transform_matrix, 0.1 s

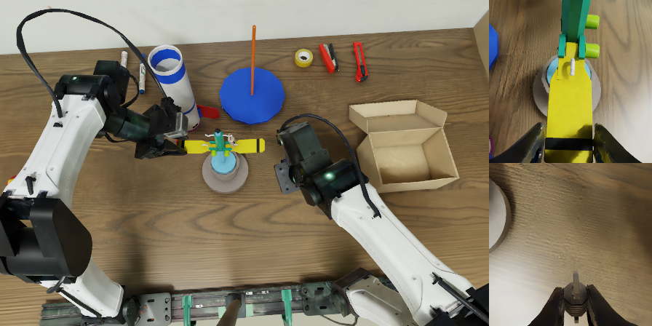R 289 -148 137, 44 7 -89, 26 -96 5, 14. L 341 98 186, -8 -70 -71, -100 6 6, 29. Camera 54 -25 835, 34 -2 -94, -7 -100 0
right matrix: 0.857 0.264 0.442 0.289 0.258 -0.963 0.075 -0.148 0.445 0.050 -0.894 0.137; gripper: 0.014
left matrix: -0.005 -0.997 -0.083 0.341 -0.711 0.062 -0.701 0.098 0.703 0.056 -0.709 0.186; gripper: 0.029

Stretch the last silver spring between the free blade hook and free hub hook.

right matrix: 0.733 0.229 0.641 0.275 0.208 -0.972 0.110 -0.127 0.648 0.053 -0.760 0.175; gripper: 0.000
left matrix: -0.005 -0.997 -0.083 0.341 -0.711 0.062 -0.701 0.098 0.703 0.055 -0.709 0.186; gripper: 0.019
